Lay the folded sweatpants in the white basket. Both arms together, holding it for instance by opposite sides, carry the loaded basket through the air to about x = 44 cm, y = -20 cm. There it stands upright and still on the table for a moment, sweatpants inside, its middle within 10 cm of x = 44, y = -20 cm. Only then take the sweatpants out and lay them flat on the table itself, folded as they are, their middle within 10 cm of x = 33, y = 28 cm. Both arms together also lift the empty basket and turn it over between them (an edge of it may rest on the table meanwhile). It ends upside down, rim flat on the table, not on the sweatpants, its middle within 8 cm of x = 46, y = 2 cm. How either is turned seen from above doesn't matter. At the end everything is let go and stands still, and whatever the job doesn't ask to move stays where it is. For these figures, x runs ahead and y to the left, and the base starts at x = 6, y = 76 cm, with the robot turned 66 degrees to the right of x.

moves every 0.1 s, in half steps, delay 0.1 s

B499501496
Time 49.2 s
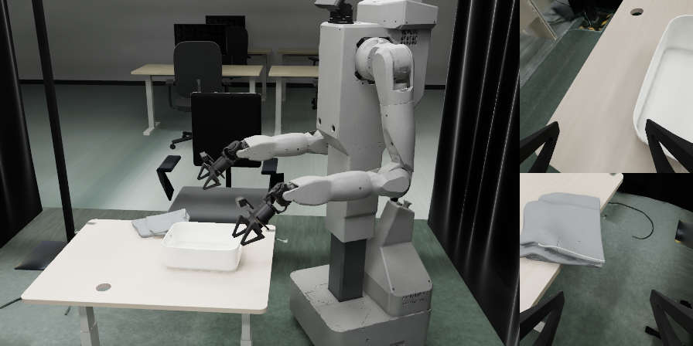C520 R437704763426565480466489593089e581670805 L482701623430561464468518593089e622670682 E500558

L501498496 B498502489
L502500494 B498503484
L501500498 B497504482
B496505481
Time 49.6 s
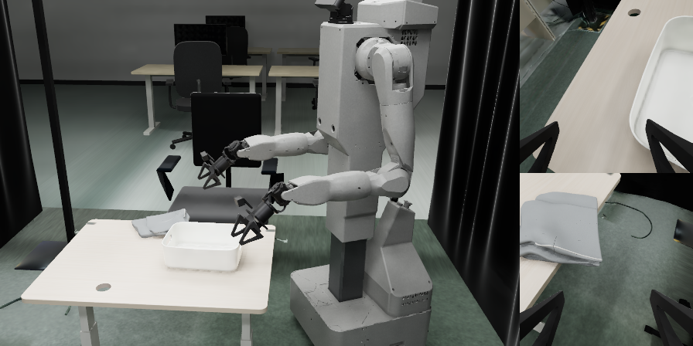C520 R438704766426565481467489594089e582670805 L481701624429561465469518593089e621670682 E500558

B496505481
B496505482
B496505482
B496505481
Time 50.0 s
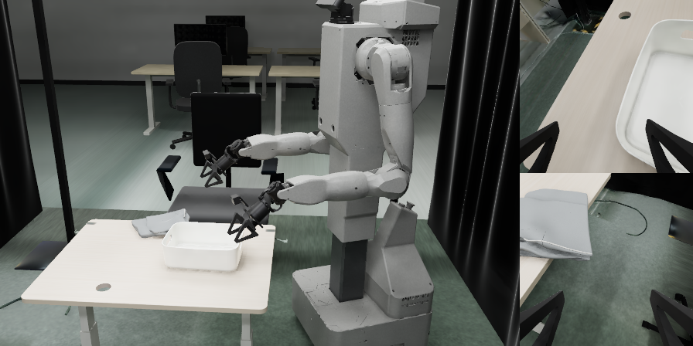C520 R440704771425565484471489595089e585670805 L477701628428561467473518594089e620670680 E500558

B496505481
B496505481
B496505481
B495505481
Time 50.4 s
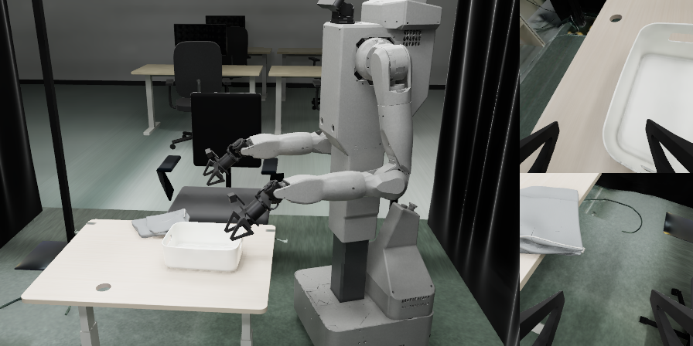C520 R442704776425565487475489596089e589670804 L474701633427561470477518595089e618670679 E500558

B495505481
B495505482
B496505482
B496505482
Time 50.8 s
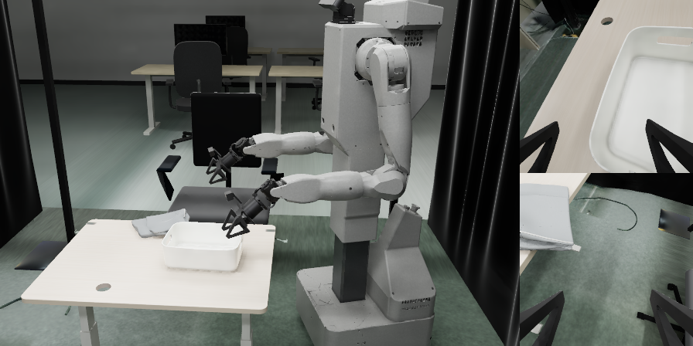C520 R444704782424565490478489597089e592670804 L471701637426561473480518596089e617670677 E500558

B496505481
B496506481
B496506481
B496505481
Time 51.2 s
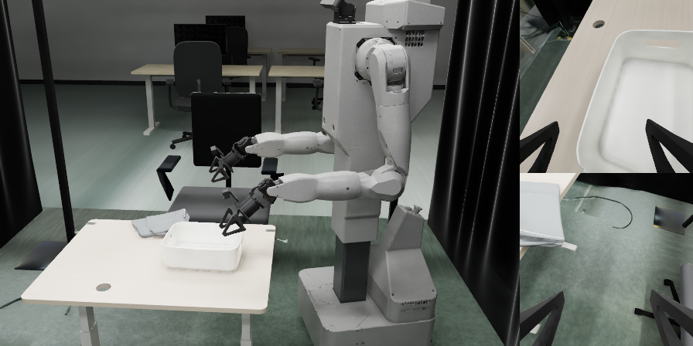C520 R447704786424565493482489598089e595670803 L468701640425561476483518597089e616670676 E500558

B495505481
B495505481
B495505481
B496505481
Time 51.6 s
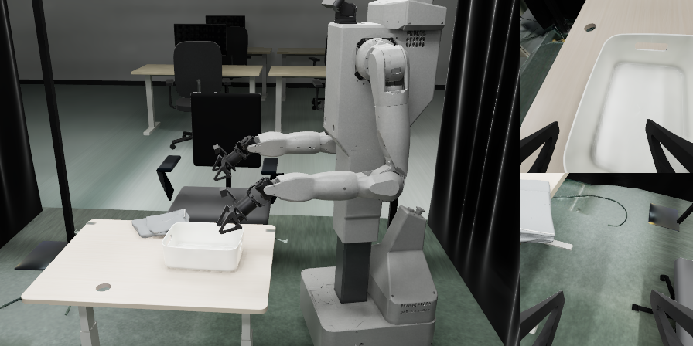C520 R450704792424565496486489598089e599670803 L465701645424561479488518598089e614670674 E500558

B496505482
B496505482
B496505482
B495505481
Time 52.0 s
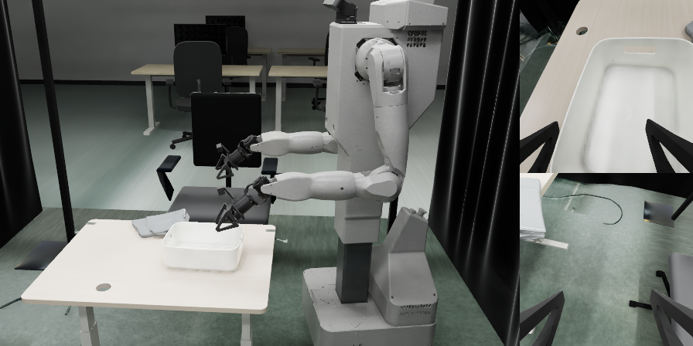C520 R453704797424565499490489599089e602670802 L462701650423561482491518598089e612670673 E500558

B495505481
B495505481
B496505481
B497503487
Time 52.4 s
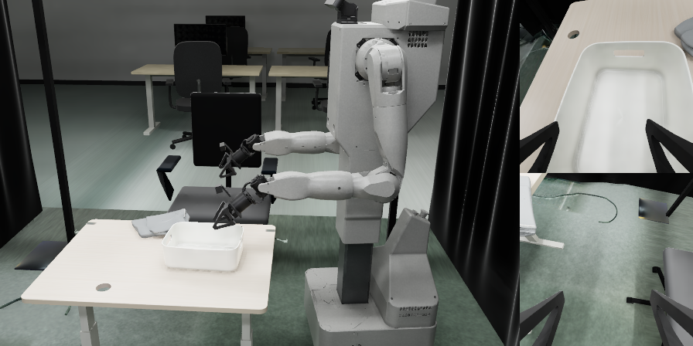C520 R456704801424565501493489599089e605670801 L460701654422561484495518598089e611670672 E500558

B497502493
hold
hold
hold
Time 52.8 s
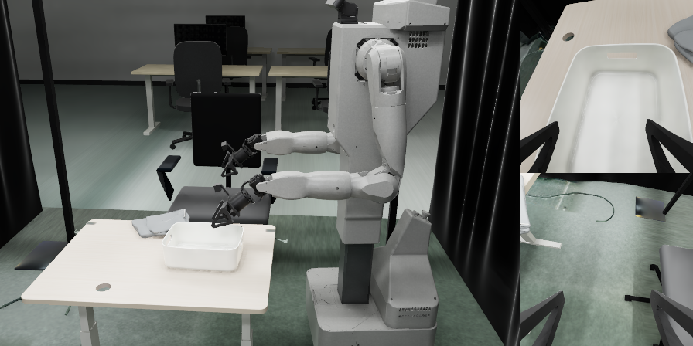C520 R458704804424565503495489599089e607670800 L459701657422561486497518598089e610670671 E500558

hold
L492502510502498500477
L481500521504496498477
L463500541508492498488
L448498556512488498500
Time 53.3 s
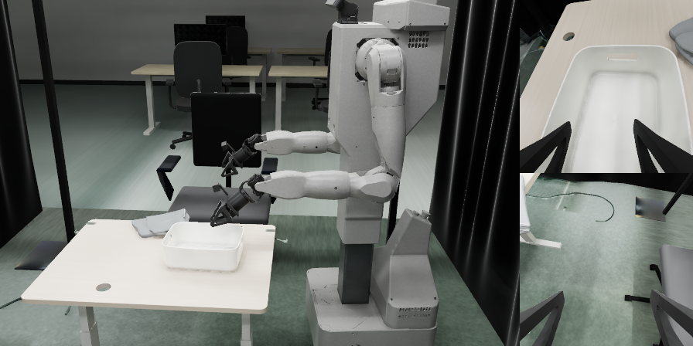C520 R458704804424565503495489599089e607670800 L457701657423562485495518598064e607670674 E500558

L450498561512490498500
L450498565512492498500
L450500559510490498500
L448504560512488496500
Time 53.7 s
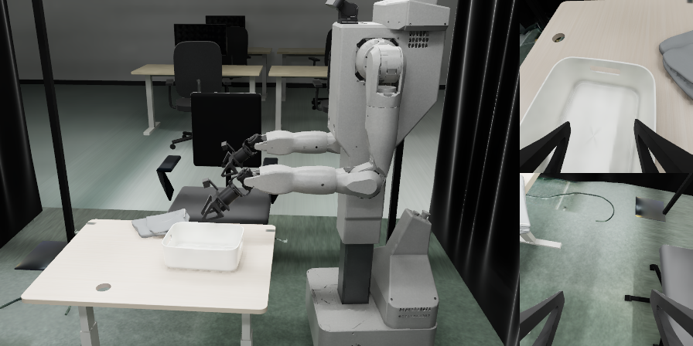C520 R458704804424565503495489599089e607670800 L448701668424564484488511599065e597669685 E500558

L465498545510494498500e461492525
L463496547510494498500e461492517
L459500537506490498500
L451508541508486496500
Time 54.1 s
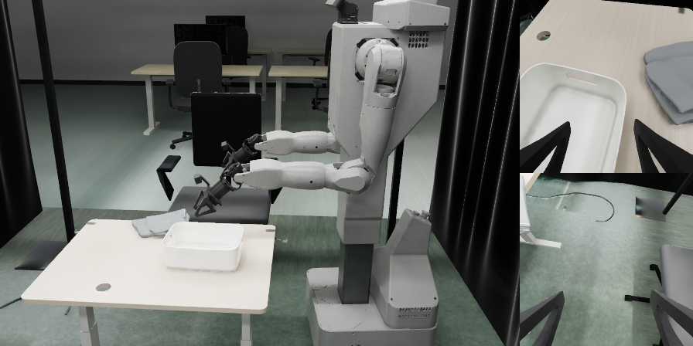C520 R458704804424565503495489599089e607670800 L440701678426566484483505598065e589668693 E500558

L463494547508494498500
L460490559510496500500e460488513
L454496553510492498500e454484509
L449506544508490496500
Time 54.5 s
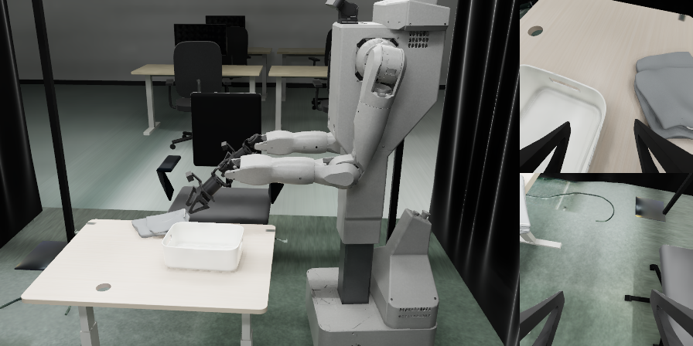C520 R458704804424565503495489599089e608670800 L433701686428568483477500597065e581665699 E500558

L463496525504492500500
L461492545508494500500
L456500553510490498500e450478508
L454512565512490496500e442474506
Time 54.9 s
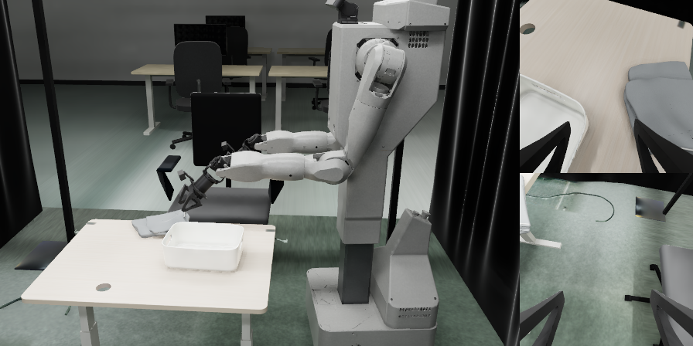C520 R458704804424565503495489599089e608670800 L425702693431570481470495595065e571661703 E500558

L448514554510492500500
L453530533510488498500
L467538531508490496500e452474501
L479540533506494498500e464484485
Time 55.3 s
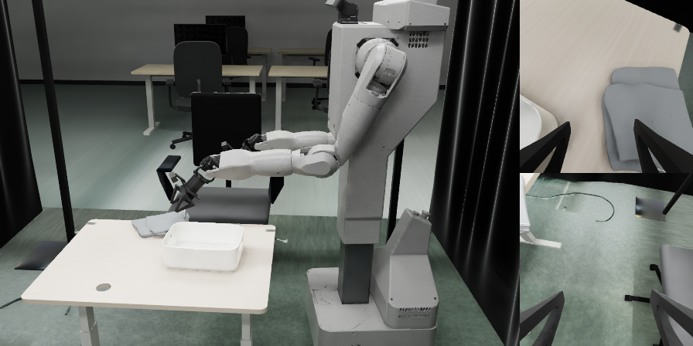C520 R458704804424565503495489599089e608670800 L416707702433572482463489592065e561656705 E500558

L485540520
L490542494
L494538490500498498500
L494528500e481494477
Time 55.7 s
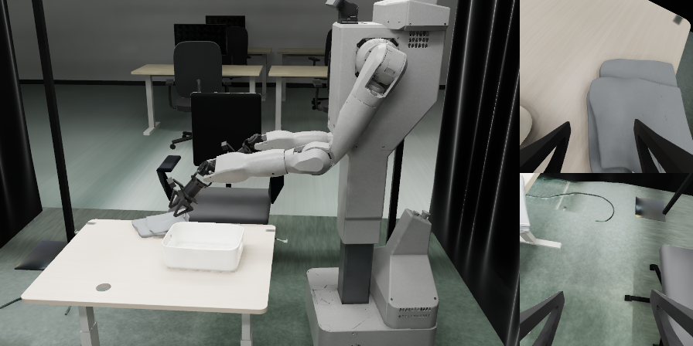C520 R458704804424565503495489599089e608670800 L414715707434573482461487591065e556653704 E500558

L492514504e483494475
L490510494
L492512488
L496516494
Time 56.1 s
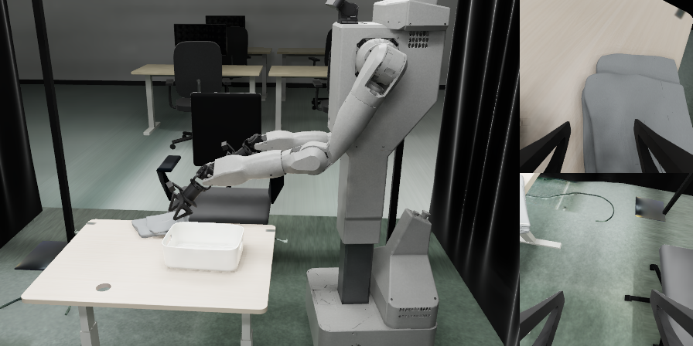C520 R458704804424565503495489599089e608670800 L413718709434573483461486591065e553652701 E500558

L498516500e487494482
L496514502e485494480
L494508492
L496502486
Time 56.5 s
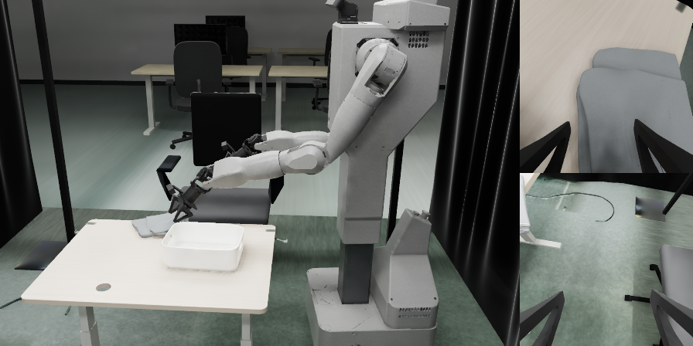C520 R458704804424565503495489599089e608670800 L412721710434574484462486591065e552651699 E500558

L498500492
hold
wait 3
L500506496
L502512496500498500500
